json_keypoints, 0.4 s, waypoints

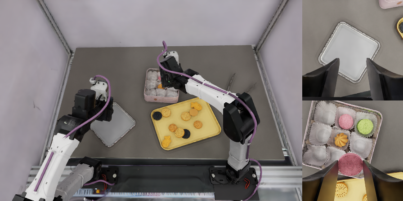R 421 -37 137, 71 11 -70, 17 -99 1, 43. L 238 241 197, 73 -19 -66, -25 -97 0, 50. Camera -159 13 965, 49 4 -87, 1 -100 -4
{"right": {"points": [335.9, -50.3, 221.0, 415.3, -5.6, 136.8, 425.8, -67.7, 137.3]}, "left": {"points": [150.0, 263.4, 275.7, 229.0, 207.2, 196.7, 246.4, 275.0, 196.9]}}

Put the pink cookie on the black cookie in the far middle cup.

{"right": {"points": [437.1, -19.1, 207.3, 511.7, 4.4, 115.8, 515.1, -15.3, 115.7]}, "left": {"points": [150.1, 263.4, 275.7, 228.9, 207.1, 196.6, 246.4, 275.2, 196.8]}}
